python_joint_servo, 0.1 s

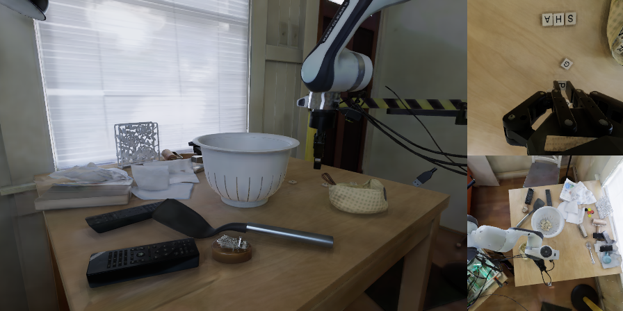R joints -21 34 -21 -114 20 146 -50, 458 -402 61, 2 -2 -100, 6 100 -2, 17. Camera 503 455 275, 24 -94 -23, -97 -25 1
arm.servo_j([-0.360, 0.585, -0.358, -1.994, 0.352, 2.551, -0.870])
arm.gripper.move(0.017)

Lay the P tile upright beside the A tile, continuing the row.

arm.servo_j([-0.321, 0.552, -0.428, -2.039, 0.380, 2.518, -0.660])
arm.gripper.move(0.000)
